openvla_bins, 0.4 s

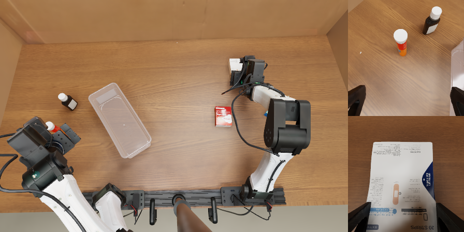R 306 -190 978, 0 -41 91, 100 -1 0, 72. L -384 79 685, -42 -18 89, 75 -63 22, 95. Camera 900, -1 -34 -94

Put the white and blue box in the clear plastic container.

121 125 113 130 127 125 177 128 128 128 128 128 128 255
